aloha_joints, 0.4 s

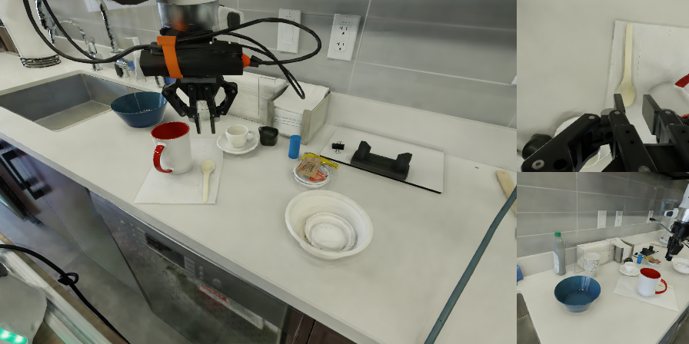R joints -1 -18 -15 -151 0 137 -51, 412 -105 160, 8 6 -100, -59 81 0, 25. Camera 70 -431 411, 67 40 -62, 51 -86 1
[-0.022, -0.307, -0.264, -2.629, -0.005, 2.398, -0.890, 0.28]

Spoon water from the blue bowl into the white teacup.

done
